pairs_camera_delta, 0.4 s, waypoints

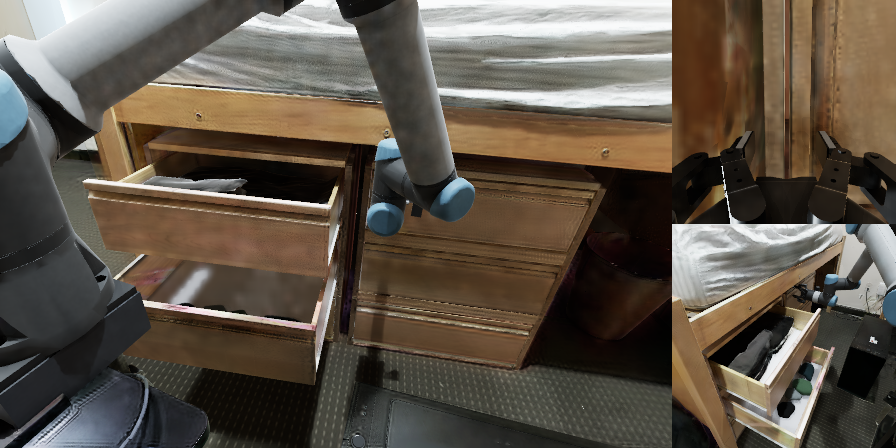R 176 -139 936, 26 -46 85, -5 87 49, 55. Camera -128, 4 -87 -49

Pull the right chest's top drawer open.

position x=+1 y=-5 z=+7 grip=-1
